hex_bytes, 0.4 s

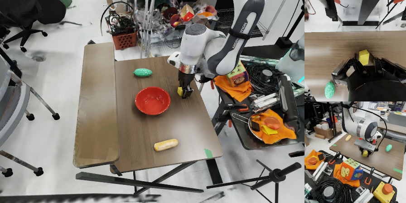R 150 701 577, 0 100 0, 15 0 -99, 52. Camera 711, 0 80 60, 100 0 0

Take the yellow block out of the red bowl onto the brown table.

7FB7FC51C800800800000
